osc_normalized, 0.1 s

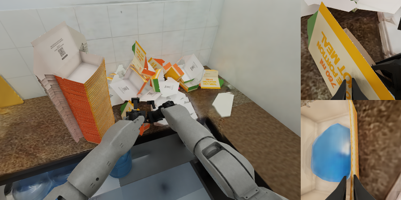R 778 78 47, 22 61 -76, 54 -73 -42, 10. L 737 136 132, 71 6 -71, 8 -100 -1, 8. Base. Camera 156 60 780, 75 0 -67, 0 -100 1

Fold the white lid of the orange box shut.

[0.046, -0.004, 0.068, 0.019, -0.005, -0.021, 0.60, 0.009, -0.017, -0.016, 0.000, 0.000, 0.000, 0.80, 0.000, 0.000, 0.000]
